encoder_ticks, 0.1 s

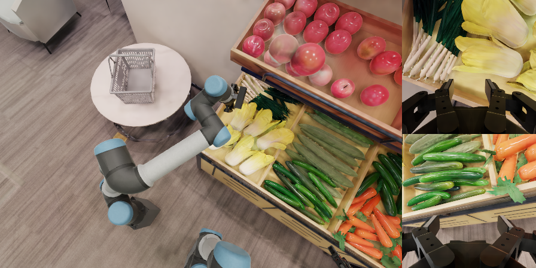R joints -254 -83 82 -74 -50 -68, 415 -640 384, 56 36 -74, -5 -88 -47, 85. L joints -205 -66 56 -110 -88 53, 758 52 452, 47 -18 -87, -87 -26 -41, 47. Camera 243 -92 1298, 30 20 -93, 56 -83 0
-842,1098,2983,1202,1478,1278,85,-283,1299,2688,793,1044,2650,47

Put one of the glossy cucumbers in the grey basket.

-842,1098,2983,1202,1478,1278,85,-404,1310,2660,843,998,2595,47
